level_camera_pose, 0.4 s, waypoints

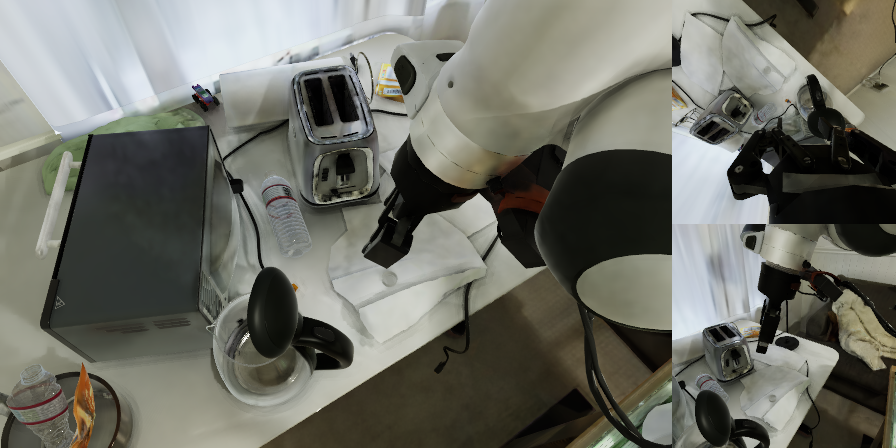R 59 418 256, -25 96 11, -40 1 -92, 62. Camera 768, 1 85 53, 100 -1 0
R515604314475596511460501408062

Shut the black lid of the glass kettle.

R503617303480598505478501402055
